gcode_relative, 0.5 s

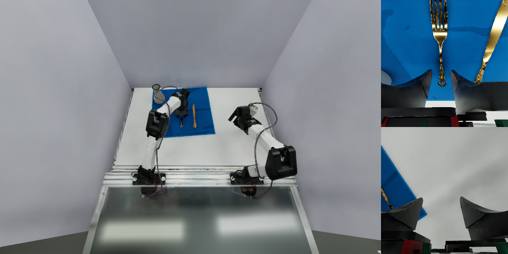R 350 -274 123, 68 -21 -70, -51 -83 -24, 84. L 462 114 36, 31 4 -95, 6 -100 -2, 44. Camera -181 43 972, 50 0 -86, 0 -100 0

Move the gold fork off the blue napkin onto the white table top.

T2 G91 G1 X0.0 Y-0.1 Z-12.8 A0.4 B0.9 C-0.1 S44.0
